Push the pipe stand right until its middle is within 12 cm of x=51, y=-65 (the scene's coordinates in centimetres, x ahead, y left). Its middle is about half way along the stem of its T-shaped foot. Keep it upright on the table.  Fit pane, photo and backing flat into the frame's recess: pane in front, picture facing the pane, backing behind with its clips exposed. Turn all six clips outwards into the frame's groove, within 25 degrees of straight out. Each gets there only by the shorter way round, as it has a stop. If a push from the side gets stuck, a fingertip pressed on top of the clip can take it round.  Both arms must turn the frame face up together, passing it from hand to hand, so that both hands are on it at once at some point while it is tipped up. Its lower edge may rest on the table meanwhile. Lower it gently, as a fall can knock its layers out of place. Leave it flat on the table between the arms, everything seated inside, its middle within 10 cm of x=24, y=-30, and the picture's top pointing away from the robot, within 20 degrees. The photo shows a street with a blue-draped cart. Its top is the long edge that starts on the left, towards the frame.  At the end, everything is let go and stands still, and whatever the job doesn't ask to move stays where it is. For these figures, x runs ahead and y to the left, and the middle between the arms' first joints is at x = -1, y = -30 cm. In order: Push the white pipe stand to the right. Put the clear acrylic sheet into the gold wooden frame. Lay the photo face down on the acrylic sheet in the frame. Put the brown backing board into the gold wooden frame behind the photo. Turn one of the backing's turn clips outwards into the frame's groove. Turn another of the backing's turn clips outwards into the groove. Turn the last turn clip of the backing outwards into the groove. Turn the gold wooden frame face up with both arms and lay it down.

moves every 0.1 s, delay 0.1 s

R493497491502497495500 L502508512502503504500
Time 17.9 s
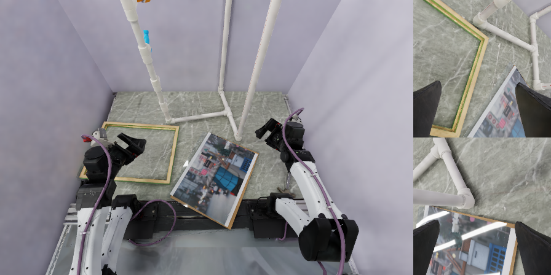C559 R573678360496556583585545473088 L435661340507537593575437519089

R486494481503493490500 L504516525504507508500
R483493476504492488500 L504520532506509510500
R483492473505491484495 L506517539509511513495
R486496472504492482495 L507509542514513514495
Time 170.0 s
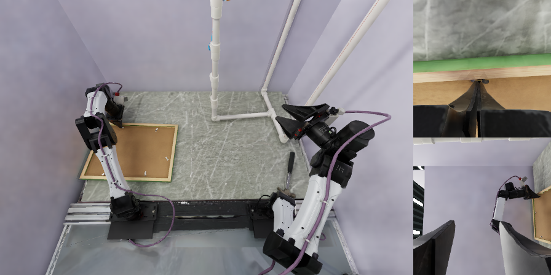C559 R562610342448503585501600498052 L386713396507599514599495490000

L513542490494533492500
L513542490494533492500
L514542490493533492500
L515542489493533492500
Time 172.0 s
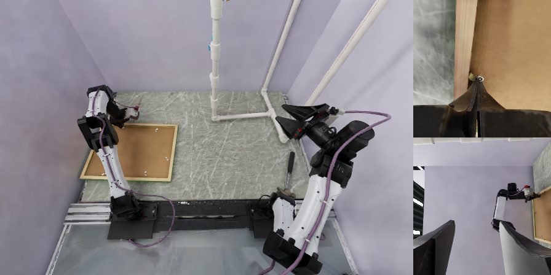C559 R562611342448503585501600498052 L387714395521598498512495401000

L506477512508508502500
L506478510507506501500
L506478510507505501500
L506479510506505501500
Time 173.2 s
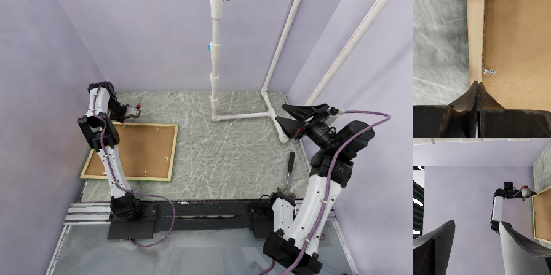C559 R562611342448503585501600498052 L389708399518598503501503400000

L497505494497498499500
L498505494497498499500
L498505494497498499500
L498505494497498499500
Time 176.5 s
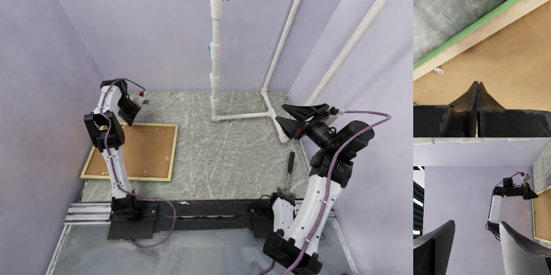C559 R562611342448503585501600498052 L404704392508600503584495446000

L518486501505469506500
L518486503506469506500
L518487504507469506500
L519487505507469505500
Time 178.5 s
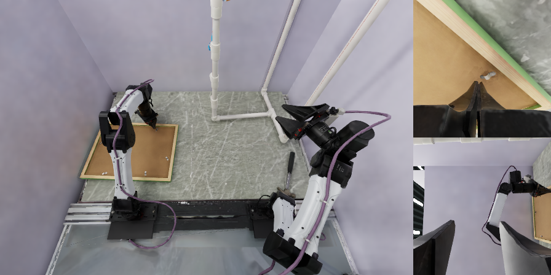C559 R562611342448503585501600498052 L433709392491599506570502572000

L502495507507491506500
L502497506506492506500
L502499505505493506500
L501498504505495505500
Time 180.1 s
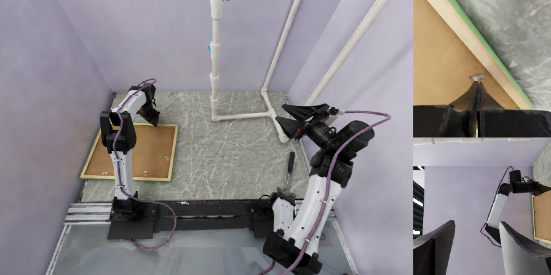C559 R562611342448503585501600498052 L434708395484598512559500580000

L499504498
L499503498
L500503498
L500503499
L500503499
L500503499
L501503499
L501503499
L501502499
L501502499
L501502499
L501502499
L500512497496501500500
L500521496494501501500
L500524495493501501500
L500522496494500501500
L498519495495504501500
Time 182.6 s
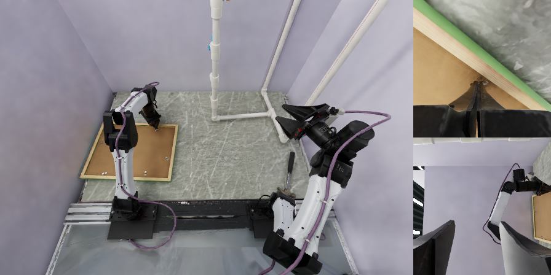C559 R562611342448503585501600498052 L434713394488599510577503563000

L498538489489533499500
L498539489489534499500
L498539489489534499500
L498539489489534499500
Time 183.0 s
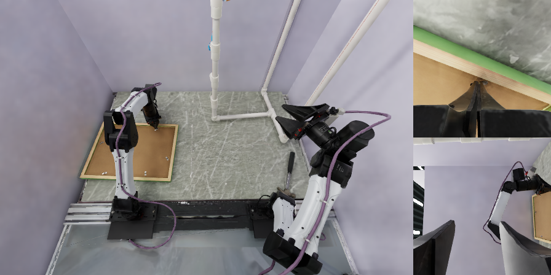C559 R562611342448503585501600498052 L435713395493599512592502539000

L499539489489534498500
L499539489490534498500
L499539489490534498500
L500539489490534498500
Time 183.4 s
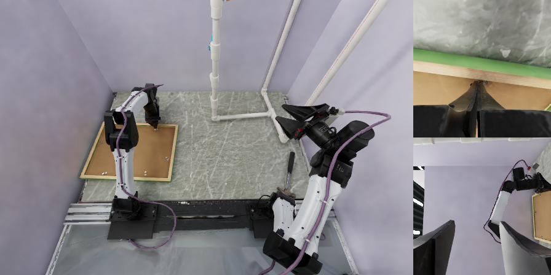C559 R562611342448503585501600498052 L435713395499599512599499511000

L500539489490534498500
L501539489491534498500
L501539489491534498500
L502539489491534498500
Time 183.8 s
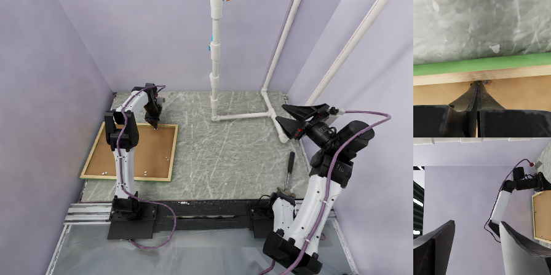C559 R562611342448503585501600498052 L435713395505599511599496484000

L502539489492535498500
L502539489492535498500
L502539489492535497500
L503539489492535497500
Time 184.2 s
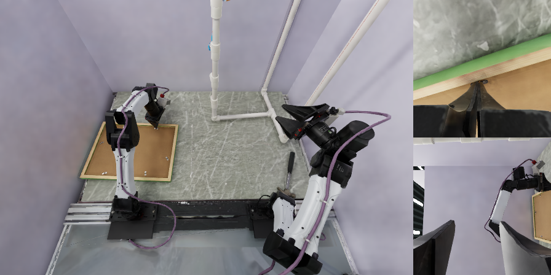C559 R562611342448503585501600498052 L436713395510599509590495457000

L504539489493535497500
L505540489493535496500
L506539489493535496500
L506539489493535495500
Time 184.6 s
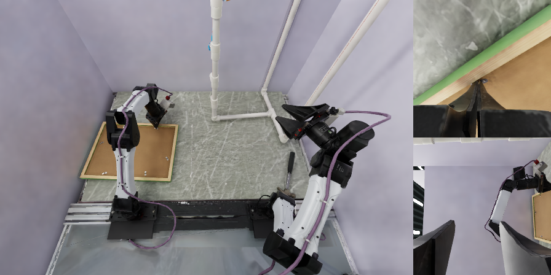C559 R562611342448503585501600498052 L436713395514599507576494436000

L507539489494535495500
L508539489494535495500
L509539489494536495500
L510539488494536494500
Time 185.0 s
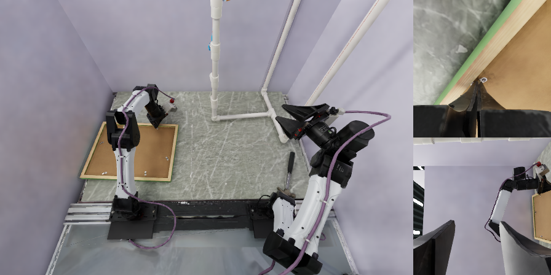C559 R562611342448503585501600498052 L437713395517598502552493415000

L510539488494536494500
L511539487494535493500
L511538487494535493500
L512538486493535493500
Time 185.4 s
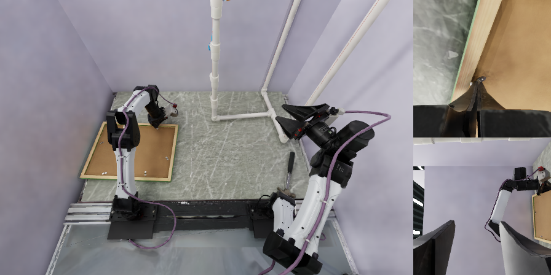C559 R562611342448503585501600498052 L437713394519598498526493404000

L513538485493535493500
L513538485493535493500
L514537485493535493500
L514537484493535492500
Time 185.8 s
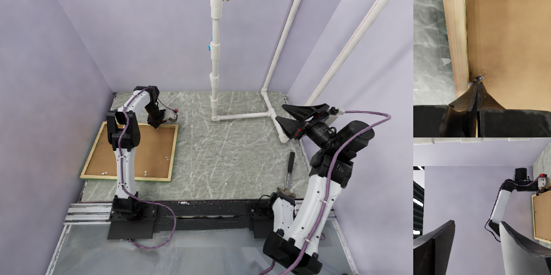C559 R562611342448503585501600498052 L436713394519598493498493400000

L514536483493535492500
L513522490497527494500
L512508497501519496500
L512505499502512496500
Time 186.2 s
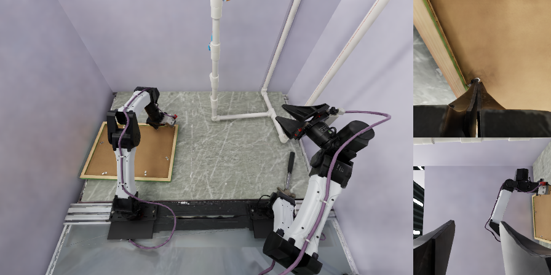C559 R562611342448503585501600498052 L436714393518598488473493404000

L512506498501508496500
L512506499501507496500
L512506499500506496500
L512506499500505496500
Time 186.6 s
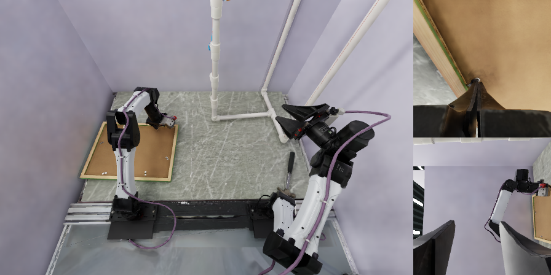C559 R562611342448503585501600498052 L436714393517598488468494405000

L512506499500505496500
L512506500500504496500
L512506500500504496500
L511492506505504497500
L509477512509505498500
L509478511509505498500
L509479511509505498500
L509480511508504498500
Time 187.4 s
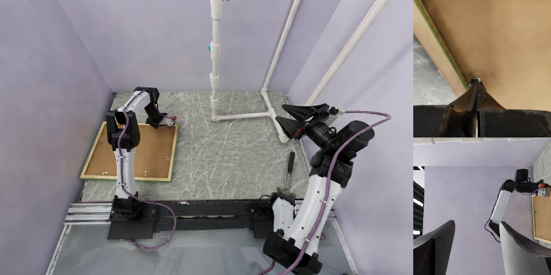C559 R562611342448503585501600498052 L436714393517598488467495406000

L509481510508504498500
L508482509507504498500
L508482509507504498500
L507483509507503498500
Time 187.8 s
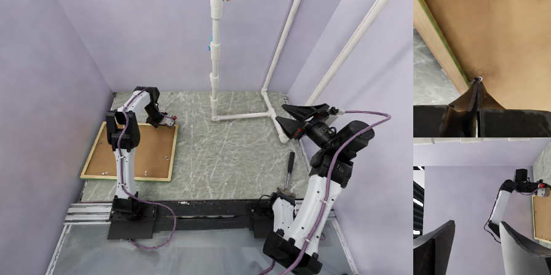C559 R562611342448503585501600498052 L437712394517598490466497406000

L505488505504502499500
L502495502
hold
L500503499
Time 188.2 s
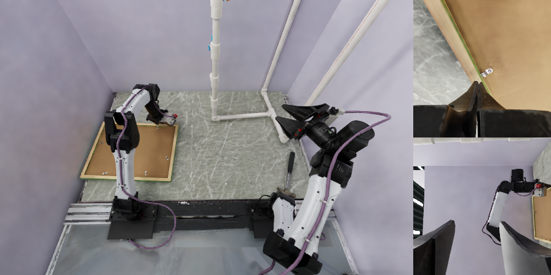C559 R562611342448503585501600498052 L439708396518598496463503407000

L500502499
L500503498
L500504497
L499505496
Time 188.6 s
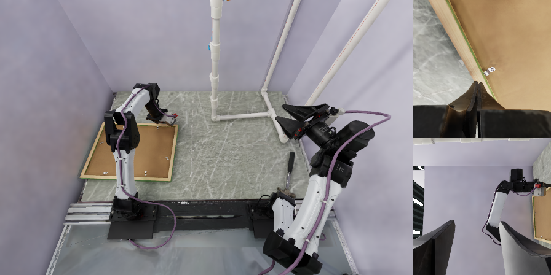C559 R562611342448503585501600498052 L439707397518598497463504407000

L499505496
L499505496
L499505497
L499505498
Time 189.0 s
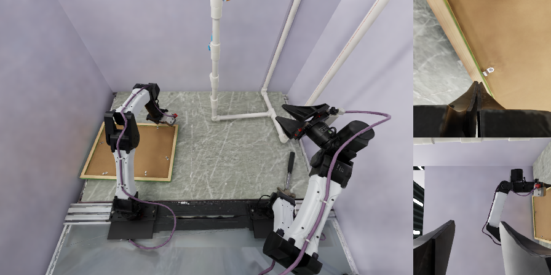C559 R562611342448503585501600498052 L439707396518598496463503407000

L499504498
L499504499
L499503499
L499502500
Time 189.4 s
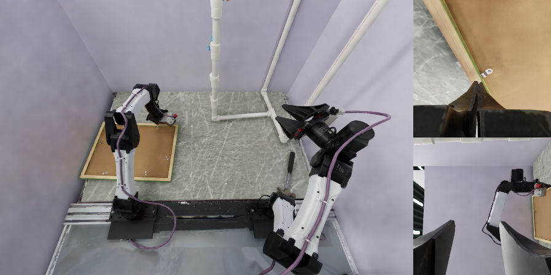C559 R562611342448503585501600498052 L439708396518598495463502407000

hold
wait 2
L501493496500492501500
L501487492500484501500
L501485487499477502500
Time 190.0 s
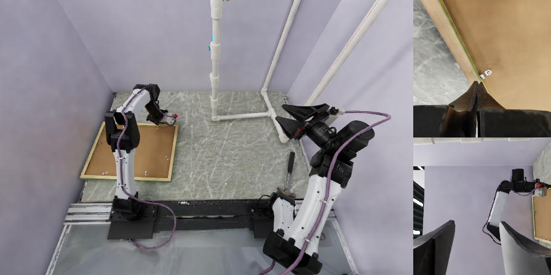C559 R562611342448503585501600498052 L439708396518598495465501406000

L501483483499473503500
L502480481500471504500
L503478483501471505500
L503479485502470506500
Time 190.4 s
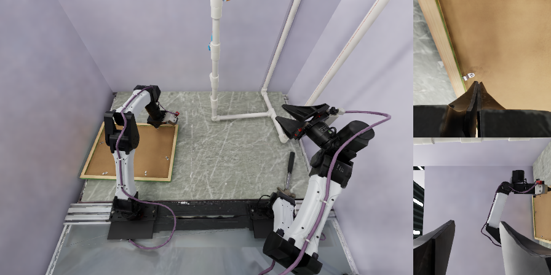C559 R562611342448503585501600498052 L439708390518598493488495401000

L502482485502470506500
L501485484502469506500
L501486484502469506500
L502486486502469506500
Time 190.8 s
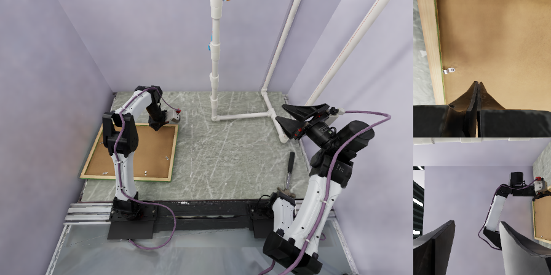C559 R562611342448503585501600498052 L440705384515599493515491402000

L503486486503469506500
L503487486503469505500
L503487485503469505500
L504487486504469505500
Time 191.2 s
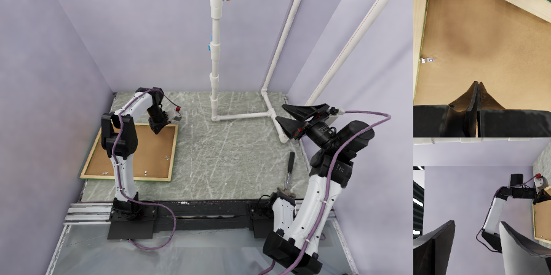C559 R562611342448503585501600498052 L442704378512599493542489410000

L504488487504469506500
L506489487504469506500
L506490487504469506500
L505490487505469505500
